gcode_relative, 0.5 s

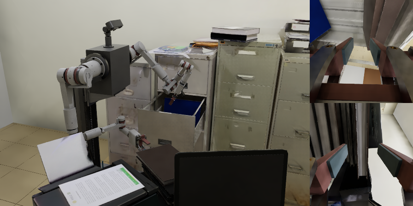R 373 -276 206, 81 -59 0, 0 0 100, 56. L 333 305 285, -46 14 -88, -1 -99 -15, 32. Camera 902 -1615 1007, -32 88 -34, 94 34 0

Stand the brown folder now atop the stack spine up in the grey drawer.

T1 G91 G1 X47.3 Y-29.1 Z-0.3 A-0.3 B0.3 C-0.2 S56.4
T2 G91 G1 X0.0 Y0.0 Z0.0 A0.0 B0.0 C0.0 S33.1
